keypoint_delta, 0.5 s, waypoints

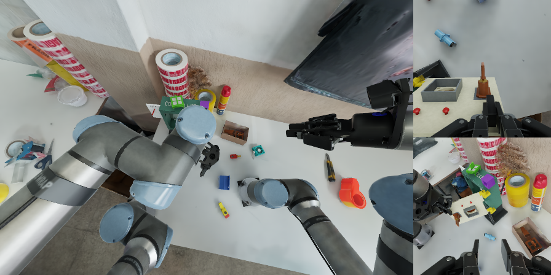R 278 309 159, -64 70 32, 65 26 72, 34. L -49 509 137, -15 99 8, -48 0 -88, 14. Camera 762, 7 92 38, 100 -7 0

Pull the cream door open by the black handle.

R500500500498499496504501503 L540499492506500501485500481
